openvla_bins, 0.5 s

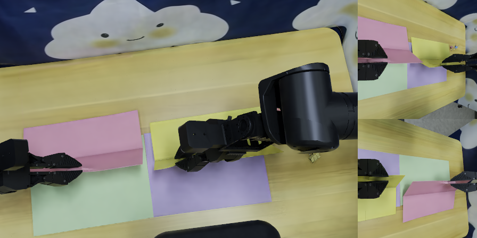R 9 89 879, -52 34 79, -15 -94 31, 9. L -229 110 874, 64 8 77, 16 96 -22, 9. Camera 1018, 0 -22 -98

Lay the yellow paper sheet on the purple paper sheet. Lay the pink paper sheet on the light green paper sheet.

121 151 126 126 130 132 0 135 154 125 129 128 130 0
